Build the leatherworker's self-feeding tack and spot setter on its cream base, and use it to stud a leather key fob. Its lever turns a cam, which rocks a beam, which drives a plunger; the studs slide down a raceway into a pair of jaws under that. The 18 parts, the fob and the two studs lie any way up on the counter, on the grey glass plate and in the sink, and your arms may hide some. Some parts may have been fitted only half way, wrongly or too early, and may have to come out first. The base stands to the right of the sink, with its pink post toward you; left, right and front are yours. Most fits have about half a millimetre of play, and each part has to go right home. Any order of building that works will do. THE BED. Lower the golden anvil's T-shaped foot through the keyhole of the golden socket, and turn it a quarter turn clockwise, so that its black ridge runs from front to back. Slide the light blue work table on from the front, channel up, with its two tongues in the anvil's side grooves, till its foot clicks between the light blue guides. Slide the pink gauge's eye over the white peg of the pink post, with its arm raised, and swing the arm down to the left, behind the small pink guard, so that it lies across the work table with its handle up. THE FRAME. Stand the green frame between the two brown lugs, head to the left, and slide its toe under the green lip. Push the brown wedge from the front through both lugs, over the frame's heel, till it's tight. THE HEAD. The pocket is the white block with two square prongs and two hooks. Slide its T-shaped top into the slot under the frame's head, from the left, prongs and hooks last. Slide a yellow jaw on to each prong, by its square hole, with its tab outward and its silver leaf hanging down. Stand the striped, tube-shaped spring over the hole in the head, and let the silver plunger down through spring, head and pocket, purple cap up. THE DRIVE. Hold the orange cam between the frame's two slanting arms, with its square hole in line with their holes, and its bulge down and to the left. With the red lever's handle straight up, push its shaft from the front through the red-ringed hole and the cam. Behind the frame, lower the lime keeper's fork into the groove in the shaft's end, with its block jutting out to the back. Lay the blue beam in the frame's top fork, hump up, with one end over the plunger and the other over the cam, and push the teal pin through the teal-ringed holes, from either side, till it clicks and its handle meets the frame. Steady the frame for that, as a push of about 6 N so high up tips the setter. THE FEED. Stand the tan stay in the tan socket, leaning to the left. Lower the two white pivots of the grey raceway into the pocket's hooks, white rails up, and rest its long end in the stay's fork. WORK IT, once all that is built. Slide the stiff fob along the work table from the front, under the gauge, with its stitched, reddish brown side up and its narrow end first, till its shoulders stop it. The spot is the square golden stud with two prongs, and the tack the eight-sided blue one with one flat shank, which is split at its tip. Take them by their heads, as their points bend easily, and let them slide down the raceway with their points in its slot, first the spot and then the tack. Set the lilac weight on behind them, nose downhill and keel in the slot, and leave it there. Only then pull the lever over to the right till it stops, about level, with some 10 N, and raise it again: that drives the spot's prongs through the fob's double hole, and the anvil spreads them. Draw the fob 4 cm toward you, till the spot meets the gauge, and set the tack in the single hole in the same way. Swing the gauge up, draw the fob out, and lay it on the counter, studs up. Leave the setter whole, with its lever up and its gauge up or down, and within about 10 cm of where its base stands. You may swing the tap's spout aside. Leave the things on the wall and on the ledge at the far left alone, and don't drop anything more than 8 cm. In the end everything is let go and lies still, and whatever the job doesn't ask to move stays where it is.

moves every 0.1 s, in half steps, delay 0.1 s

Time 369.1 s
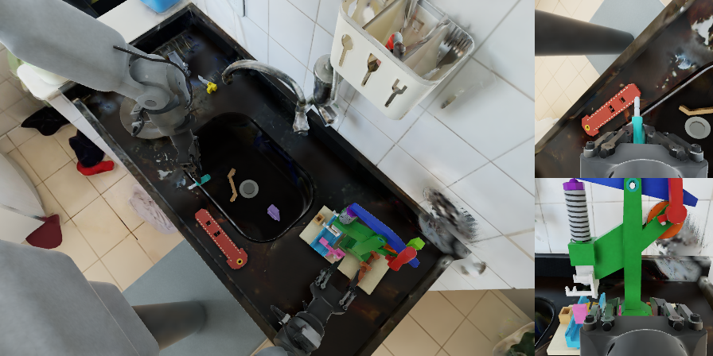C570 R553706269562535570575501434046e535622152 L458701319513590459498542591014e387566345

L529486446481480506490
L521490456484484504490
L524488453484484504490
L532482443480478505490e534490490
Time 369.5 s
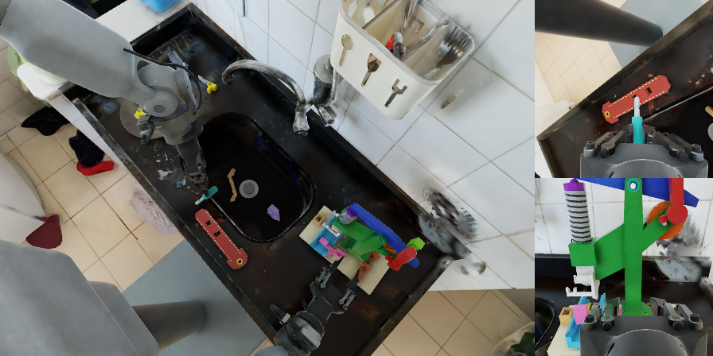C570 R553706269562535571575501434046e535622152 L464698310517585450486552584014e393564343

Re492506488 L526484451484484504490e539484486
Re493508487 L523486457486484505490
R502500496 L530478450479480506490
L523482457483486505490
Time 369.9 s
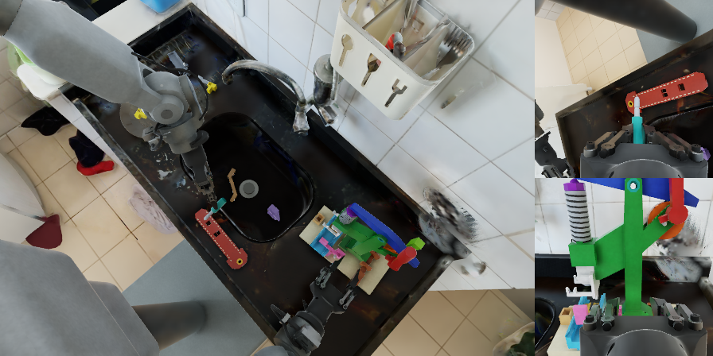C570 R553706269562535571575501434046e534623151 L471694300523578442473562573014e398563342

L524482458483484505490
L533474450479480506490e530492488
L524480458483486505490e530490486
L523480463484486506490
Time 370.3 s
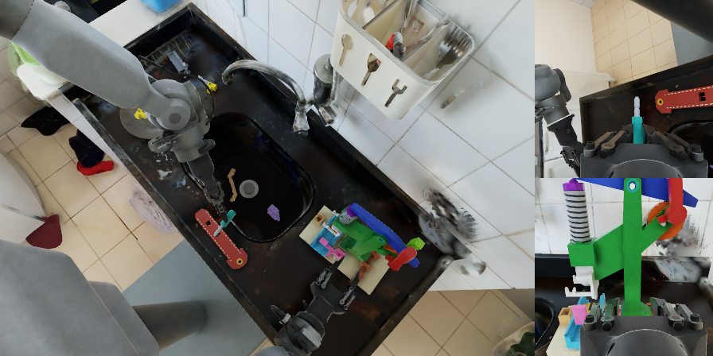C570 R554706269562535571575501434046e534623151 L478689290529570435462571560014e402563341

L531472457478480509490
L523478463483486505490
L520482468486488505490
L524480467483486505490
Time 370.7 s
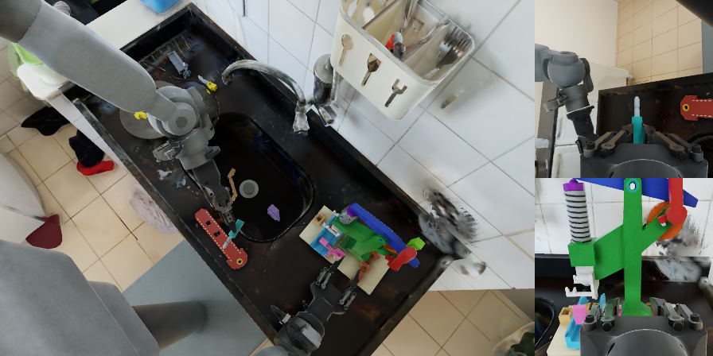C570 R553706269562535571575501434046e534623150 L483684284534563430453576545014e406562340

Re495508491 L522480468483488505490
Re493508490 L514490476488492505490
L512494481490494504490
L512496481490494504490
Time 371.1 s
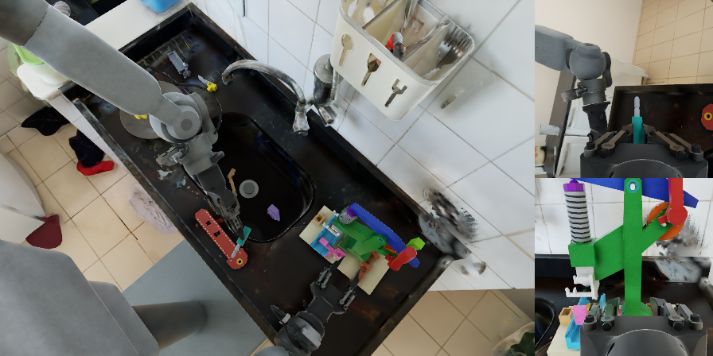C570 R553706269562535571575501434046e533624149 L488680279538557427448578534014e408563339

L510498485490494504490
L510498488493494504490
L510498490494496503490
L507498490494496503490
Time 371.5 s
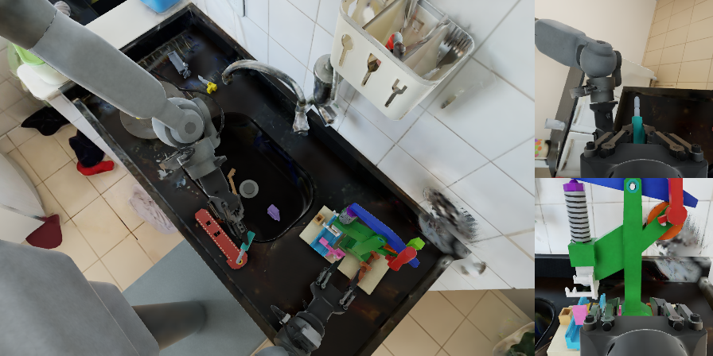C570 R553706269562535571575501434046e533624149 L490679276540553426444579526014e409564340

L507498490494496503490
L507498490494496503490
L505500490
L502502496
